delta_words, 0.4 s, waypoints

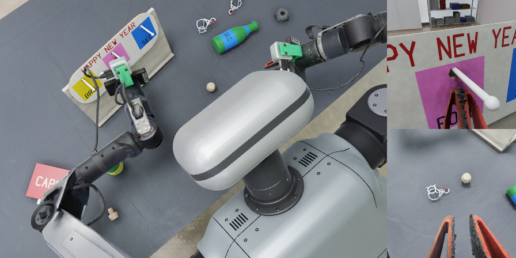R 200 869 369, -70 71 -5, -7 0 100, 13. L -198 889 401, -38 21 90, 92 1 39, 0. Camera 1064, 0 97 24, 100 0 0

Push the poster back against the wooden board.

R right 0 close 1 L right 1 up 1 tipaway 0
